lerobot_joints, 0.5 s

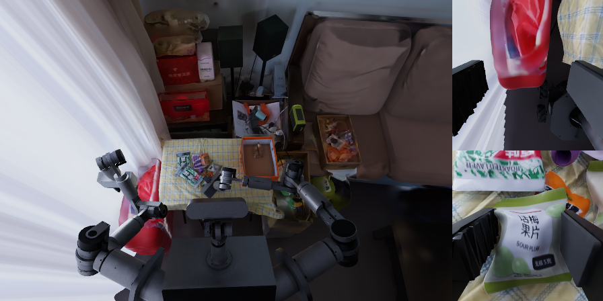R joints 3 83 23 -69 31 68 34, 420 63 21, 41 31 -86, 74 -66 11, 52. L joints 0 93 -116 -106 41 148 25, 354 443 148, 2 0 -100, -2 -100 -1, 72. Camera -88 -15 1307, 48 -2 -88, -4 -100 0
{"right_j1.pos": 3.1, "right_j2.pos": 82.6, "right_j3.pos": 22.7, "right_j4.pos": -68.8, "right_j5.pos": 31.4, "right_j6.pos": 67.7, "right_j7.pos": 33.8, "right_grip.pos": 72, "left_j1.pos": -0.4, "left_j2.pos": 92.9, "left_j3.pos": -115.6, "left_j4.pos": -106.0, "left_j5.pos": 40.5, "left_j6.pos": 147.7, "left_j7.pos": 25.5, "left_grip.pos": 100}

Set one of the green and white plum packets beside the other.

{"right_j1.pos": 7.9, "right_j2.pos": 80.6, "right_j3.pos": 24.8, "right_j4.pos": -73.0, "right_j5.pos": 34.0, "right_j6.pos": 75.8, "right_j7.pos": 36.2, "right_grip.pos": 66, "left_j1.pos": -0.4, "left_j2.pos": 92.9, "left_j3.pos": -115.6, "left_j4.pos": -106.0, "left_j5.pos": 40.5, "left_j6.pos": 147.7, "left_j7.pos": 25.5, "left_grip.pos": 100}
